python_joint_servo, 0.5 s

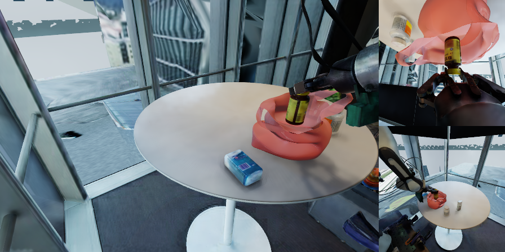R joints 11 3 -3 -150 -144 145 161, 532 30 183, 83 -21 -52, 24 97 0, 39. Camera 266 549 375, 75 -43 -51, -53 -85 -5
arm.servo_j([0.200, 0.052, -0.053, -2.620, -2.514, 2.532, 2.818])
arm.gripper.move(0.039)

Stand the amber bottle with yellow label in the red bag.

arm.servo_j([-0.121, 0.316, 0.263, -2.538, -2.607, 2.362, 2.887])
arm.gripper.move(0.000)
